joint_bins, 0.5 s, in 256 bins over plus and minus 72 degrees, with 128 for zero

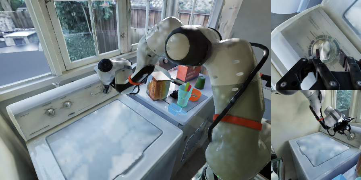R joints -8 30 15 -102 -73 154 17, 768 51 137, 61 -27 -74, -52 57 -64, 45. Camera 1 393 652, 66 -50 -56, -61 -80 0

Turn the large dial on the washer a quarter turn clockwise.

128 122 128 122 130 128 127 128
